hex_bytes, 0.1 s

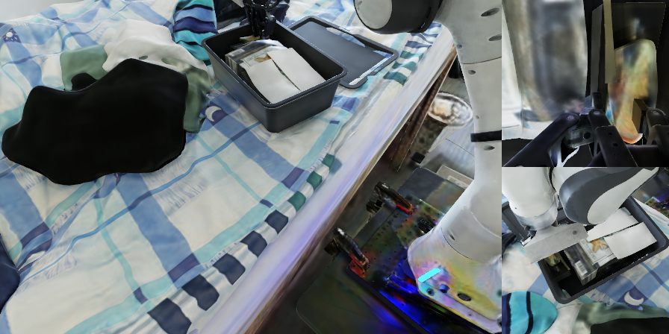R 11 490 917, 0 100 1, -50 -1 86, 31. Camera 563, -3 76 64, 100 3 0

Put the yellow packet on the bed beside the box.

7FF8067FC800800800FFE
